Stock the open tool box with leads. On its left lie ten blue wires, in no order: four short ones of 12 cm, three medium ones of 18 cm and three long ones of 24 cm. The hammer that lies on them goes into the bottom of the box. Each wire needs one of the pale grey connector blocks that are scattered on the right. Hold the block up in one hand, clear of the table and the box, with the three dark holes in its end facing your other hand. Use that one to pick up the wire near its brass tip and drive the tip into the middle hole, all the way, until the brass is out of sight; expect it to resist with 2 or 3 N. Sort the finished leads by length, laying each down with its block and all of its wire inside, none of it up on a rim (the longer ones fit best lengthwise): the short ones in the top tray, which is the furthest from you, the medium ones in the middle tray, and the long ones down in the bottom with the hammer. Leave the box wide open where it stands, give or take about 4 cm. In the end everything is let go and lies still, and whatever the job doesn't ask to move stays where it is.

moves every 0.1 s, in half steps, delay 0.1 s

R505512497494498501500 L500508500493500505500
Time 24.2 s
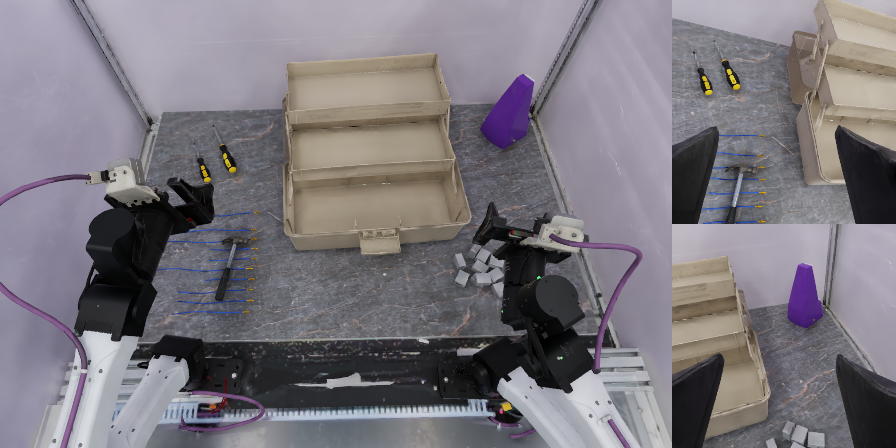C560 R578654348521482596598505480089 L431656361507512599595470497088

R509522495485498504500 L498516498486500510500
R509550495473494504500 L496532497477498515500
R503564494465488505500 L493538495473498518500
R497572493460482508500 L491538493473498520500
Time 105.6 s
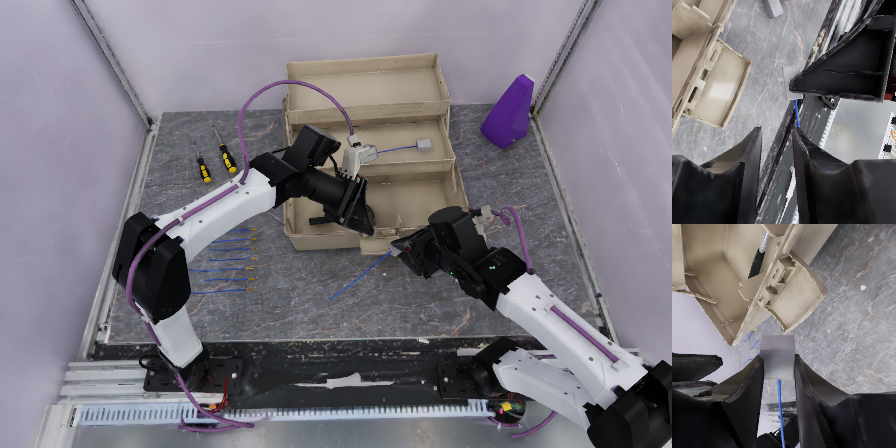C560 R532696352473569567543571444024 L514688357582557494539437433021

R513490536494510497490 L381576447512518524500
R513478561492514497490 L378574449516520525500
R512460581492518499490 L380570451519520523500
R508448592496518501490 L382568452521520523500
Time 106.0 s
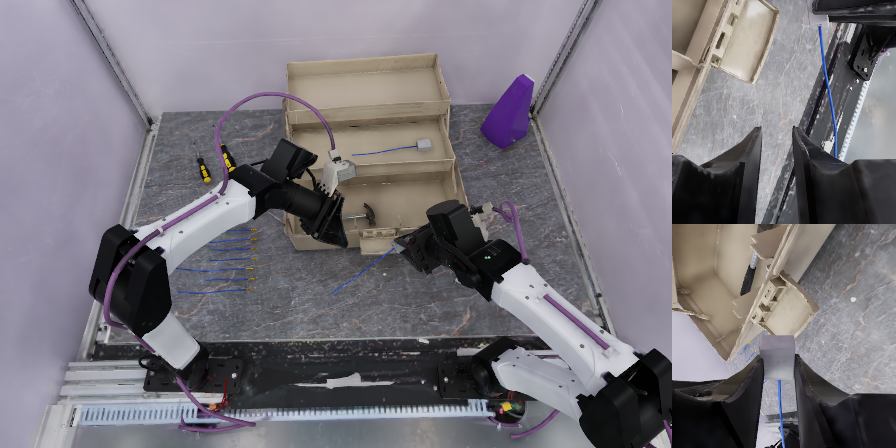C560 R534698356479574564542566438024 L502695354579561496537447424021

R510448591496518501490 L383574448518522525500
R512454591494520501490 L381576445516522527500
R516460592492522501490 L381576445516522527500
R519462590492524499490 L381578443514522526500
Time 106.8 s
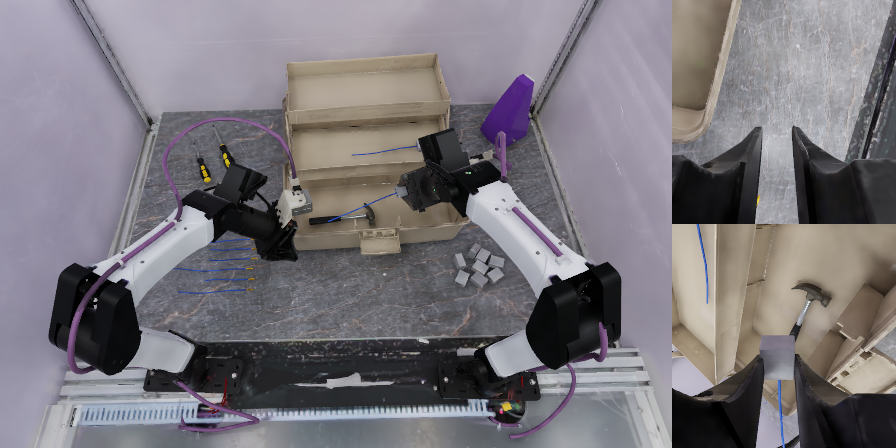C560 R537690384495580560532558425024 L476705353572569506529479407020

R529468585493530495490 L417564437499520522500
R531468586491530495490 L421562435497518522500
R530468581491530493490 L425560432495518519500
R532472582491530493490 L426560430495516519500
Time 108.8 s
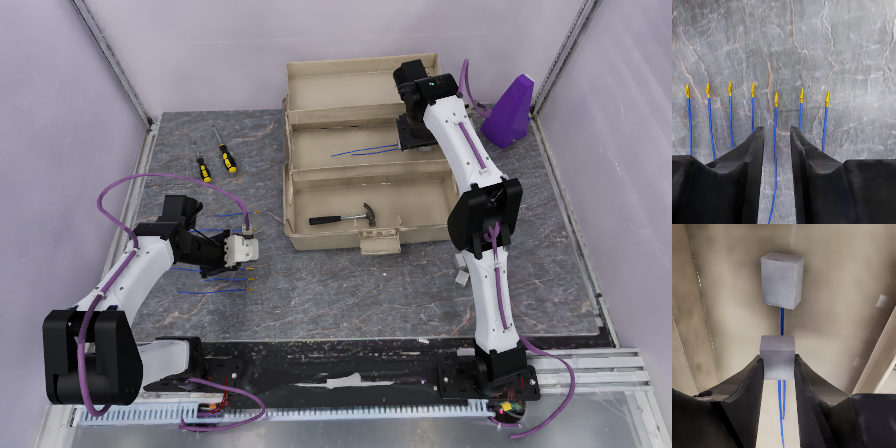C560 R541698420521590539514537408024 L443718352559578520505521402018

R510508502 L480544422475508504500
R510498502 L488542421473506504500
R510498500 L494538420471506502500
R510496500 L498538419469504501500
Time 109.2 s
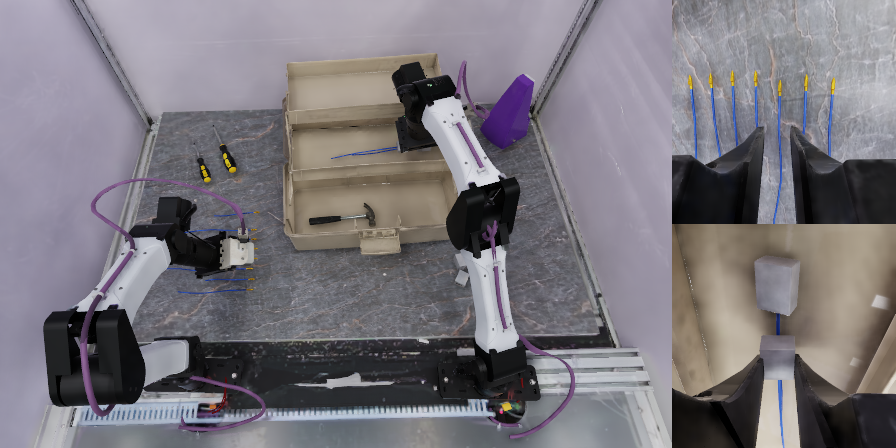C560 R541700420522590538514535408024 L441719353558579521503524403018

R510498502 L500538419469504501500
R510498502 L500538419467502501500
R510498502 L499532427470502499500
R508496499 L499522443476500500500
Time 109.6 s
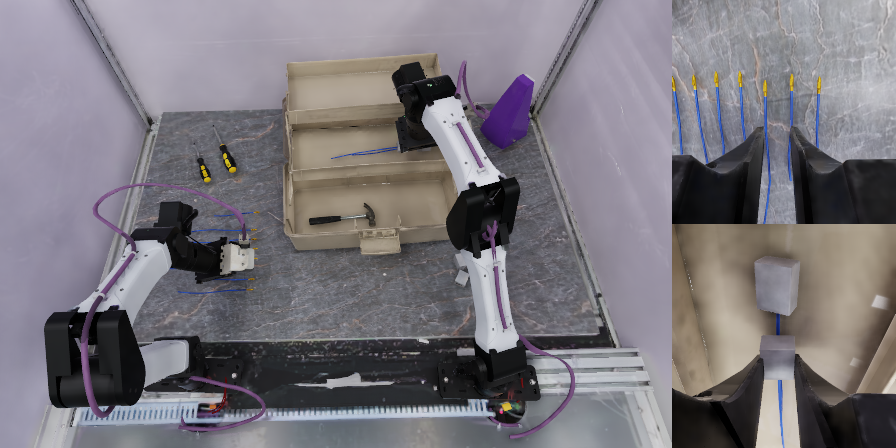C560 R542700420522590538514535407024 L441721349558580517501520402018

R504496501 L500510462484500500500
R502496500 L500506472488500500500
L501502482492500499500
L501502492
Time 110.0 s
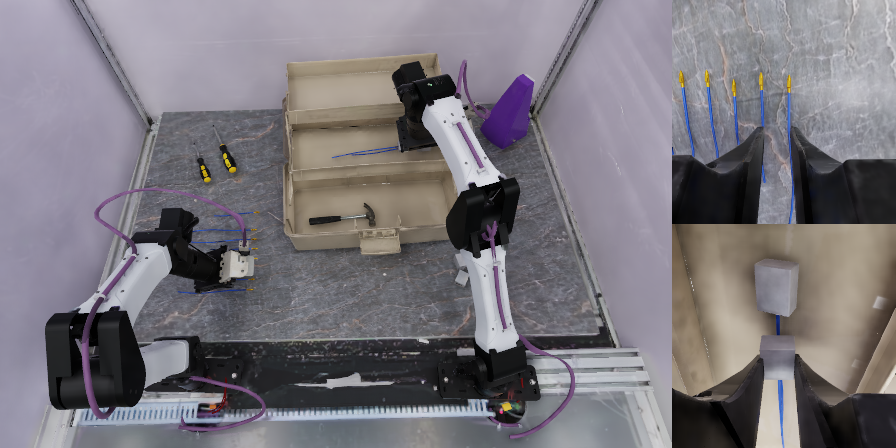C560 R542700420523590538513535407024 L441723344558581511501513401018

hold
hold
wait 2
R500502500500500500514
R500502502500500500507
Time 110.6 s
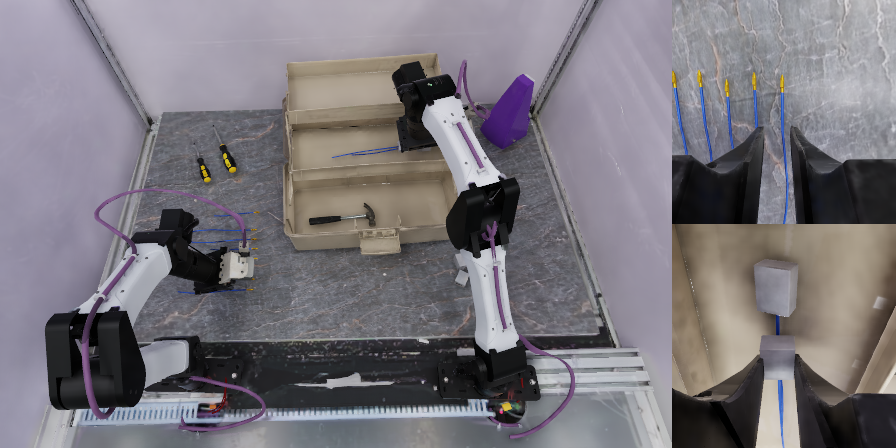C560 R542700420523590537513535407024 L441723343558581510501511401018

R501488496502500500506
R502474490504500503500
R505436483514498502500
R506396475522496503500
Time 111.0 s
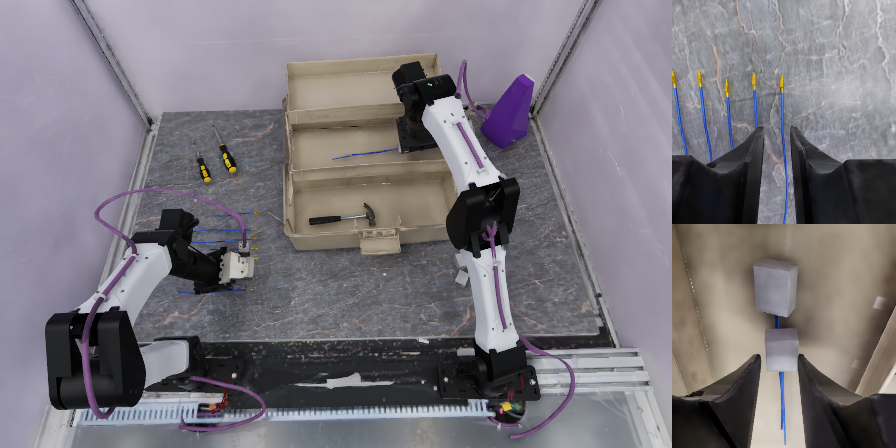C560 R542700420523590537513535407030 L441723343558581510501511401018

R507384455525486498500
R507378442528476492500
R514418425517468480500
R512458421510462473500
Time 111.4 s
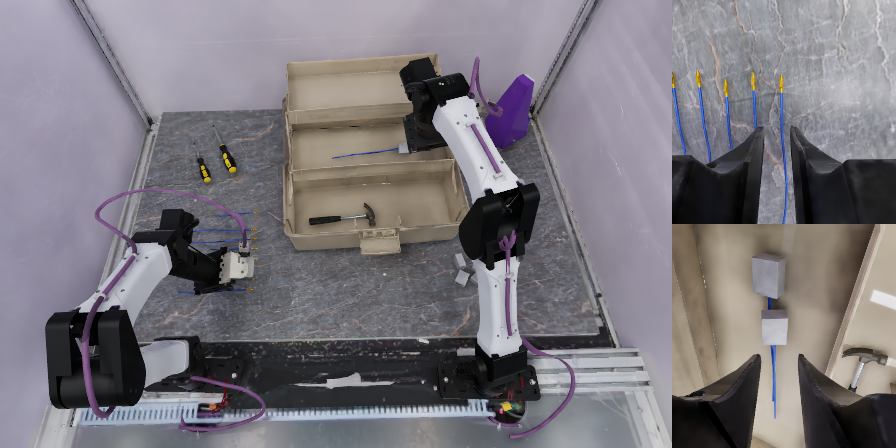C560 R545689412523587542516539410030 L441723343558581509501511401018

R510492421503460468500
R514510421497458465500
R520506424497460465500
R524498425497460465500
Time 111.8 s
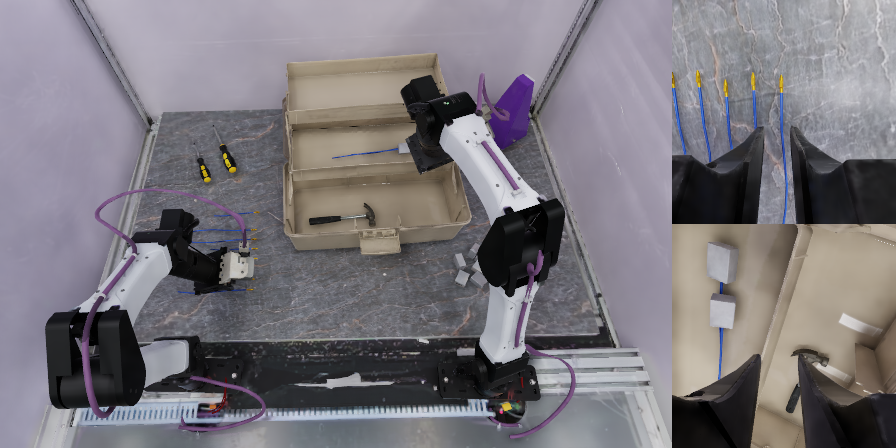C560 R548690398529586543536532412030 L441724343558581509501511401018

R526496423497460465500
R527498419497458467500
R529506419493458467500
R531510420493456467500
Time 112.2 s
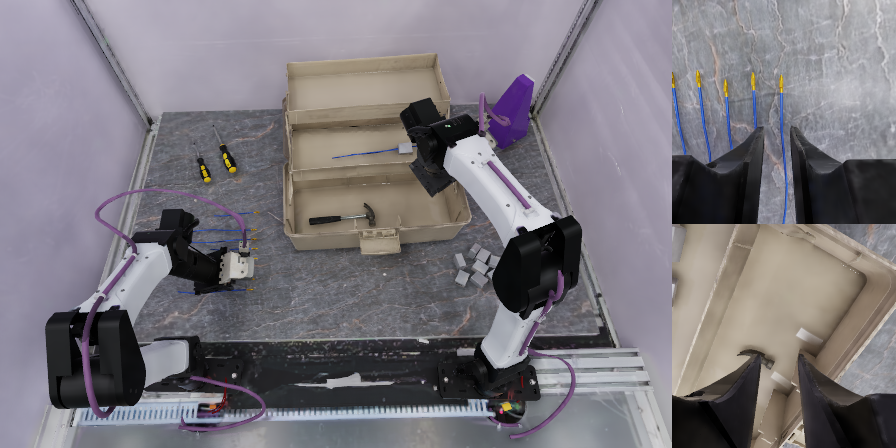C560 R552692386534583543555520419030 L441724343558581509501511401018

R530514424491454466500
R532520422491452468500
R531524428488448472500
R531530432488446476500
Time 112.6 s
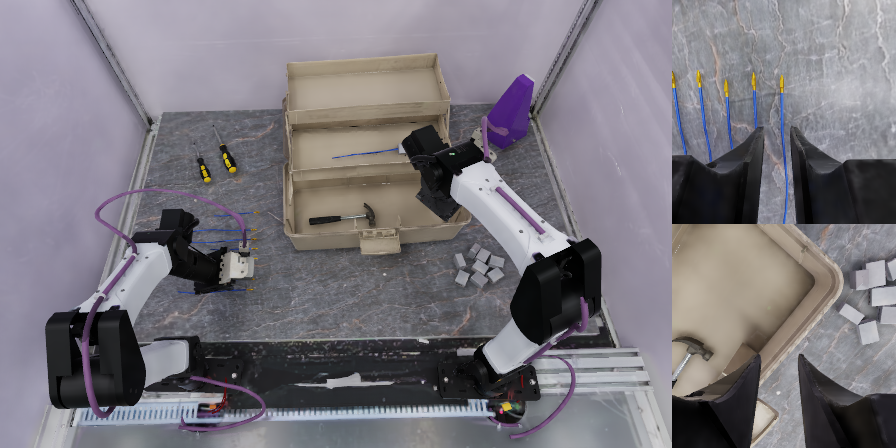C560 R556696373537582544571505430030 L441723343558581509501511401018

R531534442489442482500
R530540448490440486500
R528542462493438493500
R522544473494436499500
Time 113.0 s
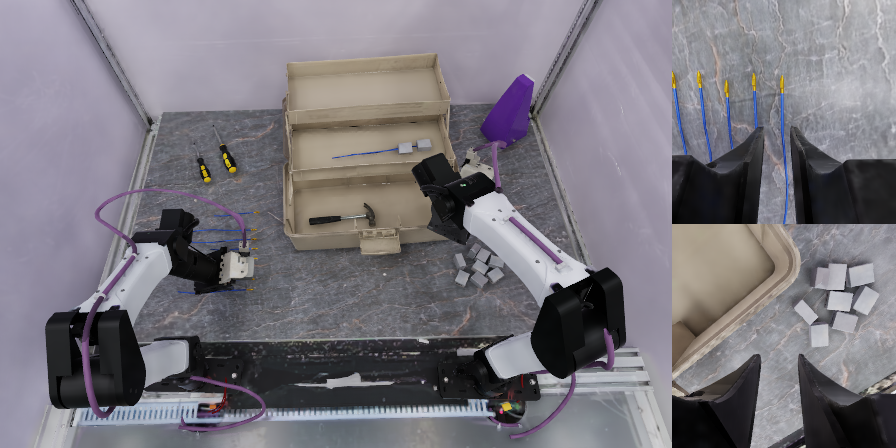C560 R562702362536582546586491449030 L441723343558581510501511401018

R516546488497434504500
R509548497501430508500
R503548507504428511500
R500544514510428514500
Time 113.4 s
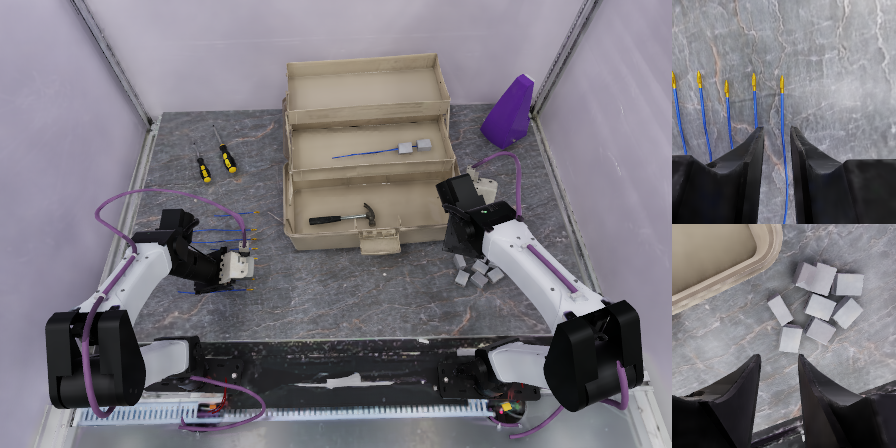C560 R568710357525584548595488472030 L441723343558581510501511401018

R491526519512442512500
R486522522514444512500
R484516524517448511500
R489520521517452511500
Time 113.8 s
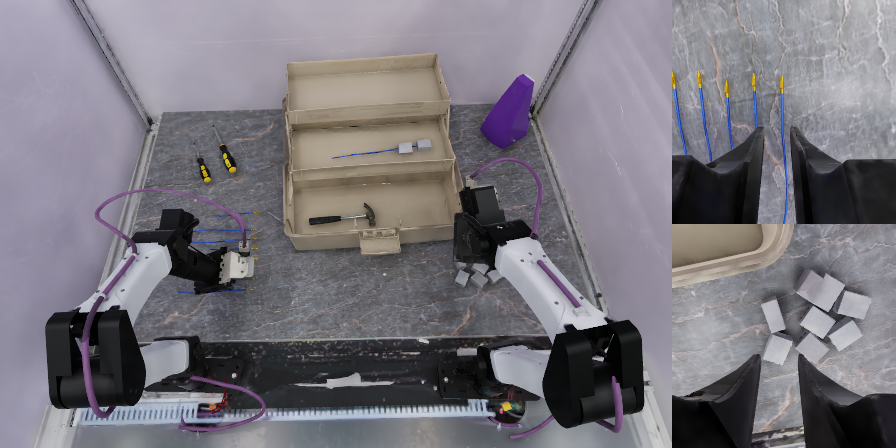C560 R571716357509585553600492496030 L441723343558581510501511401018

R489514517515460510500
R487508520515464508500
R487506520517464509500
R489510517517466509500
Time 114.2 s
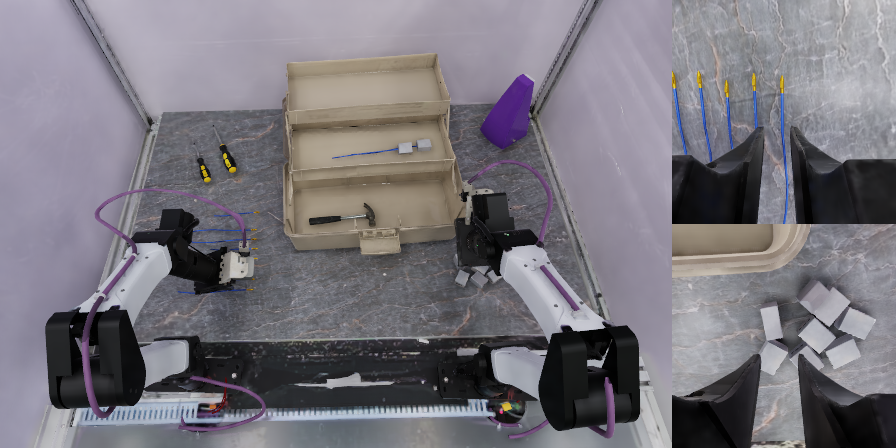C560 R572718357502584554600494506030 L441723343558581510501511401018

R490512513515468508500
R488506514515470508500
R485502516517472509500
R485500516515476508500
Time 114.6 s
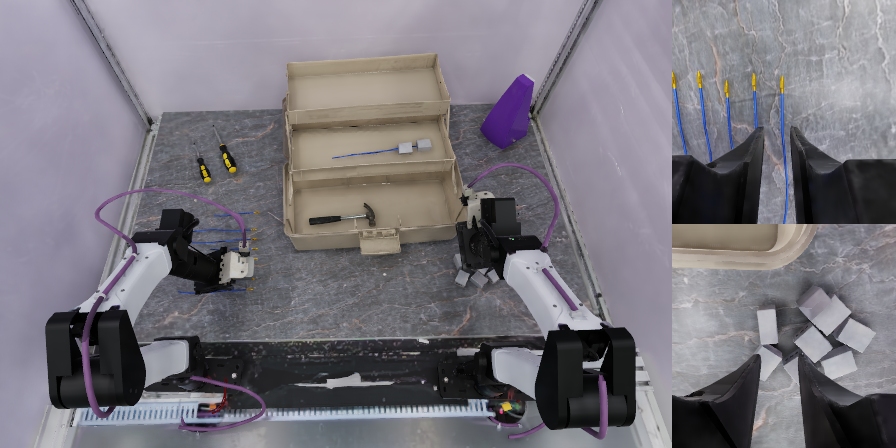C560 R573721358496583556599495515030 L441723343558581510501511401018

R484498514513480506500
R482494513513484506500
R482496511511486506500
R482496509511488506500
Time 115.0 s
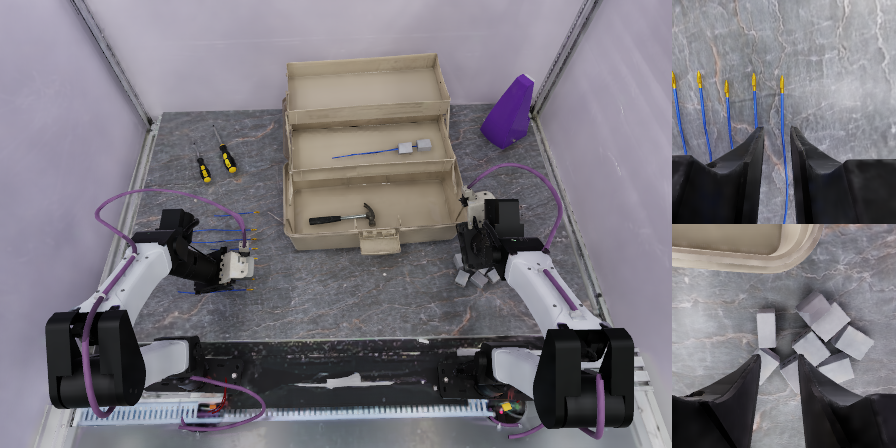C560 R574721358493582557598495519030 L441723343558581510501511401018

R482496509511488508500
R485496508509490505500
R489494506507494505500
R495496505504496503500
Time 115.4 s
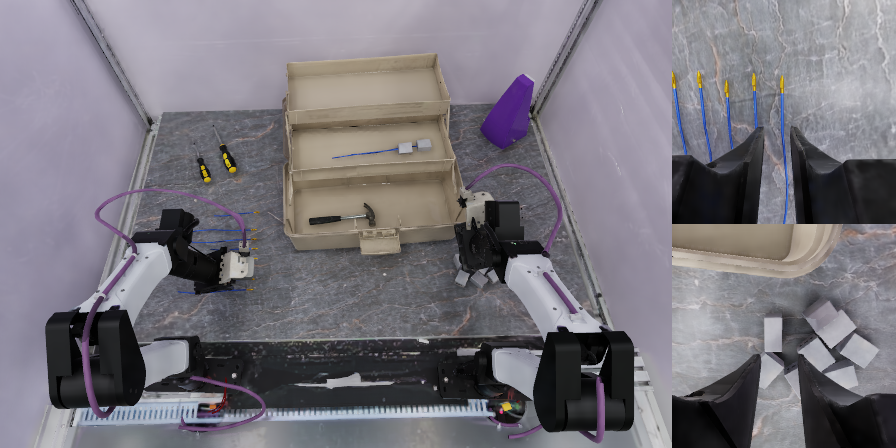C560 R572721359489580559597496523030 L441723343558581510501511401018

hold
hold
R502504498
R502504498
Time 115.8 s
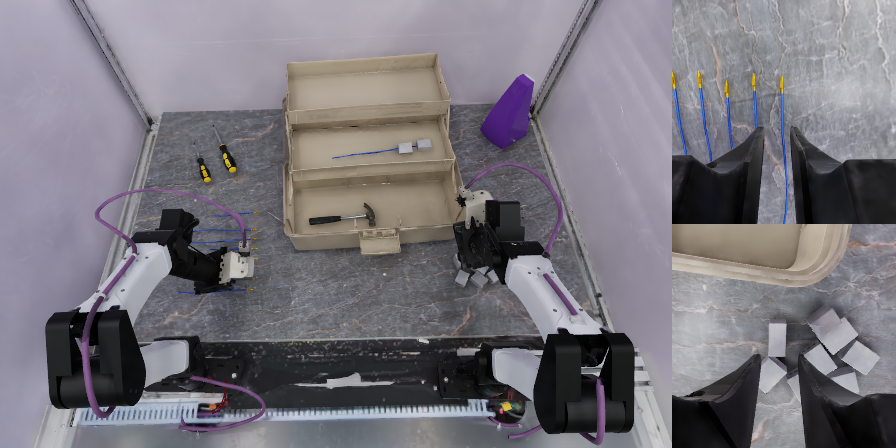C560 R571720360487579560597497524030 L441723343558581509501511401018

R502502498
R502502498
R502502498
R502504498
R502502498
R502502498
R502510500 L500508500498500502500
R500518502496502499500 L498516500494500501500
R499524504 L498532502490500500500
R499526506496504501500 L498544502486500500500
R497524508 L497542504488500500500
R496522512 L497534506492500501500
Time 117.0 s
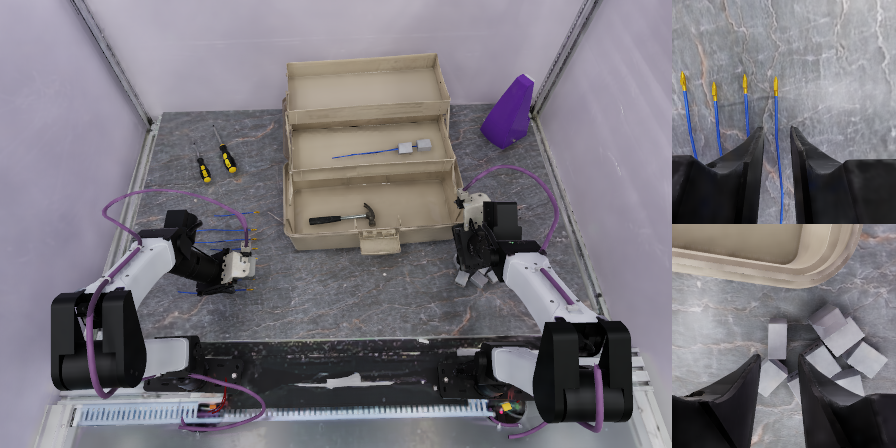C560 R571724359487581557597498525030 L441728342558581504501504400018

R497514510 L499518508
R499508508 L499508506
R499500508502504502500 L499504504
R497500506
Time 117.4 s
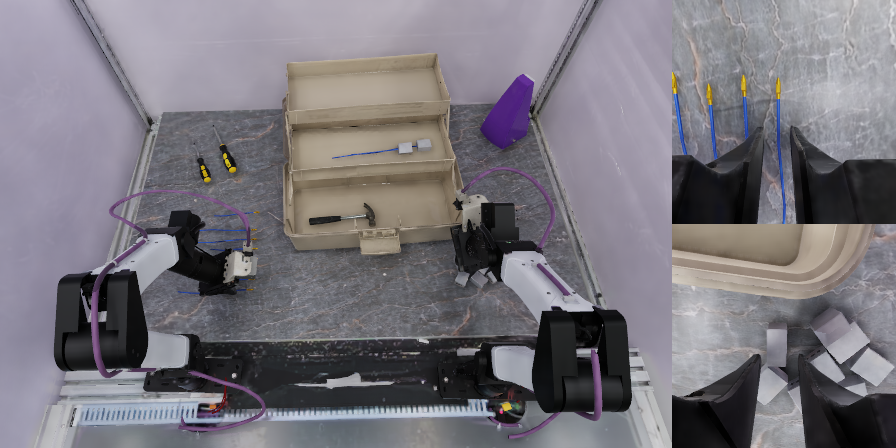C560 R571726360487581557597498524030 L440732343558581502501502400018

R497500504
R497498504
R499502504 L498504498498500502500
R499508504498502500500 L498508498496500501500
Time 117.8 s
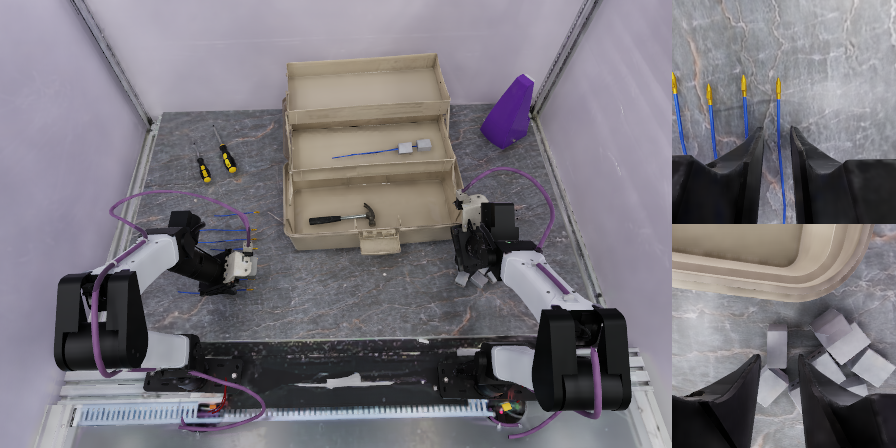C560 R571726360487581557597499523030 L441732343558581502501502400018

R499520504494502499500 L498510498
R500532500490500498500 L498512500496500501500
R500532502490500498500 L498510502
R499526504494500499500 L498508502498500502500
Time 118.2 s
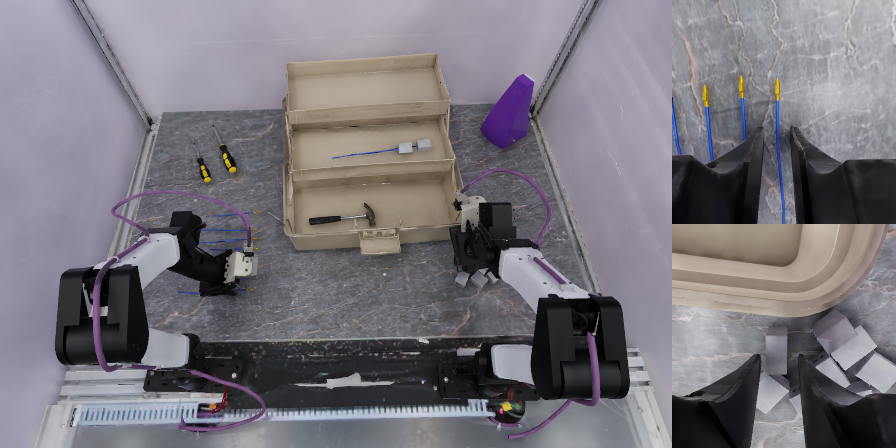C560 R571730360487583554597500522030 L441733343558581501502500400018

R499514504 L498508502
R499506504 L498506502498500502500
R500502502500500498470 L498504502498502502483
R500504500498500498470 L498504500498502502483
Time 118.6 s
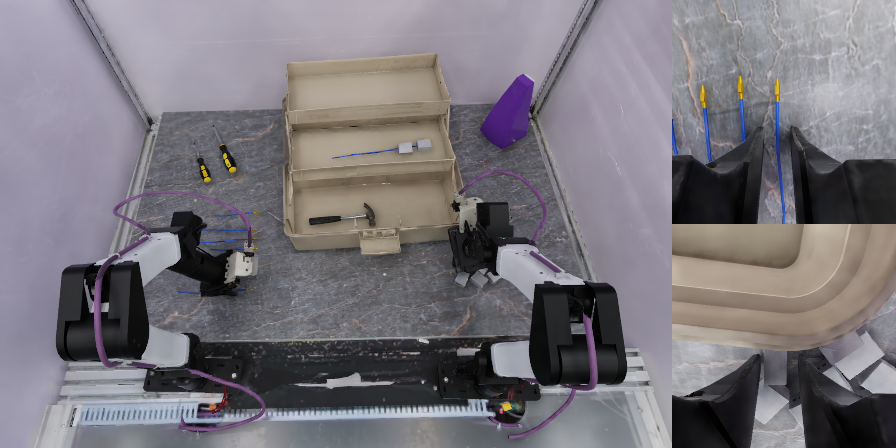C560 R571732361487584553597501522025 L441734343558581500502499400015

R500504498498500498481 L498506500498500502490
R498504498498500500486 L498506502
R499504496498500500486 L498506502
R499504496498498500486 L498504502
R499504496 L496504501
R499504496 L496506501
R499492496502498498490 L496494501504502503500
R499480496504498499490 L498482500508502503500
R499454496512498500490 L498456500516502502500
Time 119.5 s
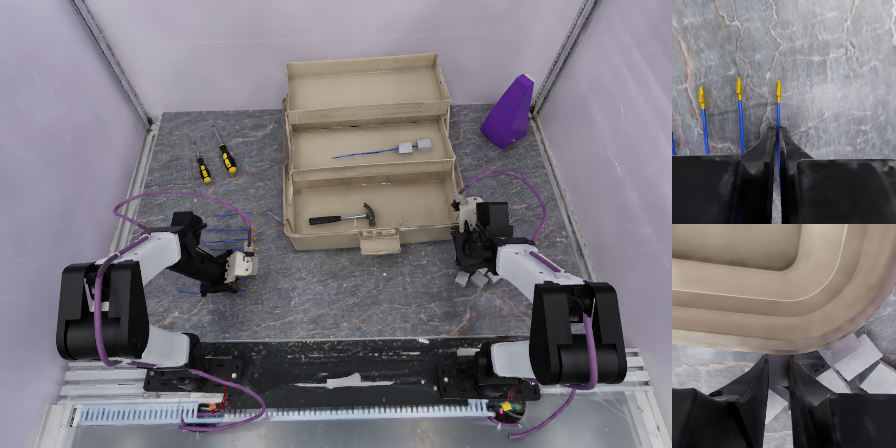C560 R571732361488584553598500522016 L441734343559581500502498400001

R501430496520500501490 L498430502526500504500
R501428496520500501490 L496432497522500503500
R501440496516500500490 L497448491514500502500
R501470492 L496474489
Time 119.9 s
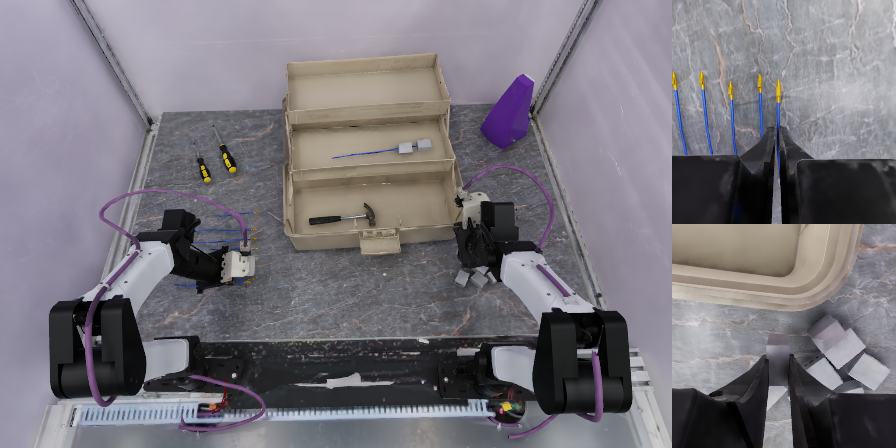C560 R571724362488578561597498522016 L441725344558580511502512401001

R501486492 L497486493
R501488496 L498488500
R500486498 L497486504
R500484500 L497486504
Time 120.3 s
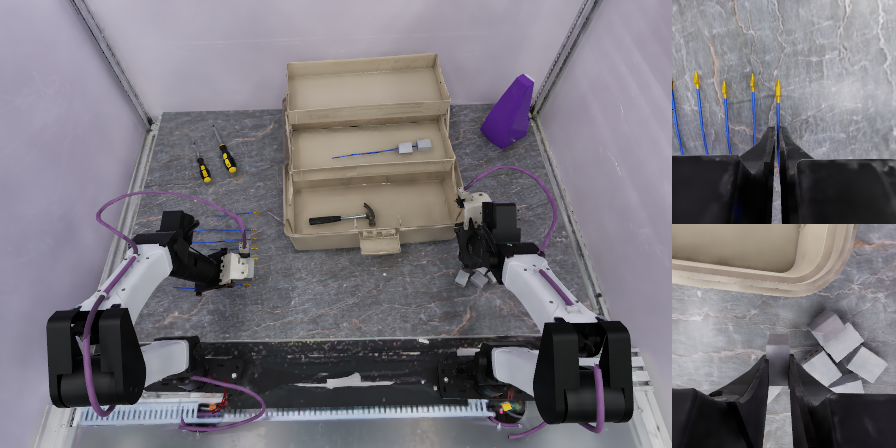C560 R571723361488579560597498522016 L441725343558581510502511401001

R500484502 L497486504
R501486504 L497486506
R501490506 L497488508
R501492506 L497492508
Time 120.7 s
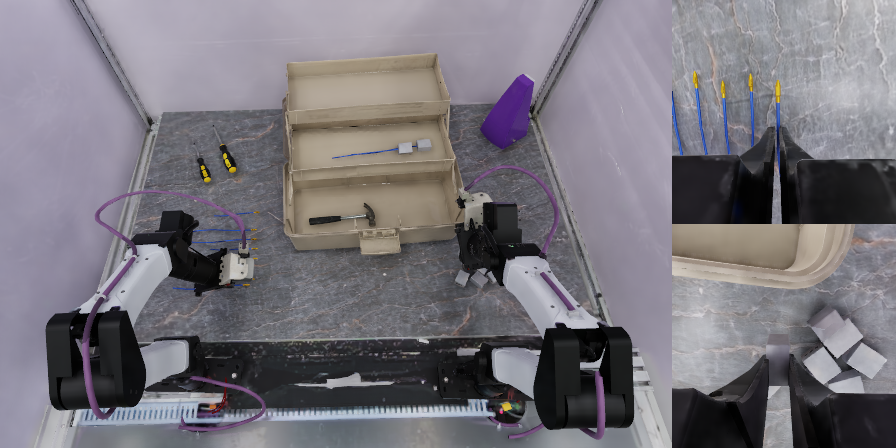C560 R571722360488579561597498522016 L441724342558581510502511401001

R501492506 L497498506
R501492506
R501492506
R501494506
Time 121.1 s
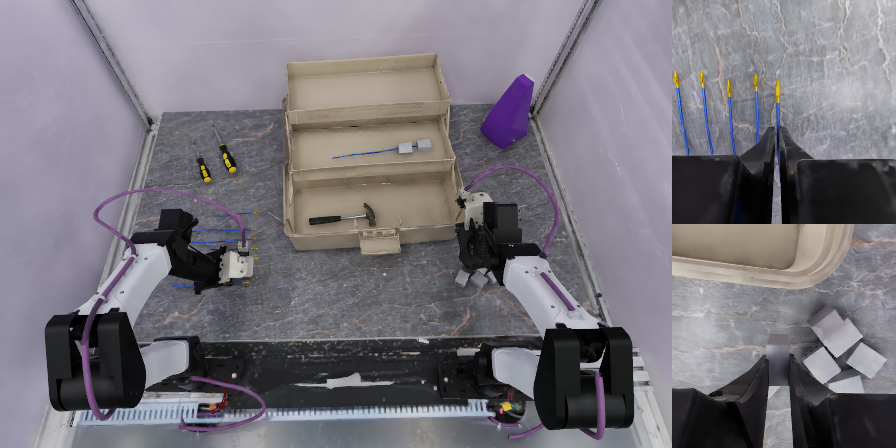C560 R571722360488579561597498522016 L441723343558580510502512401001

R499496504
hold
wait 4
R484486496503506505490 L528486502495496495500
R469472493505514509490 L554474502487490490500
